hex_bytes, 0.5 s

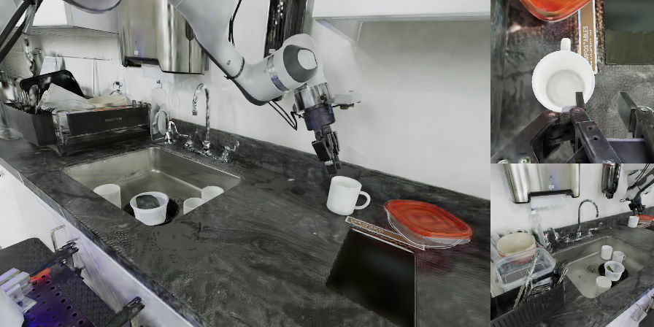R 259 226 599, 40 88 -27, -56 0 -83, 36. Camera 360, 3 37 93, 100 -8 0

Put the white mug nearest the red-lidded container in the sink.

8127FF988800800800954
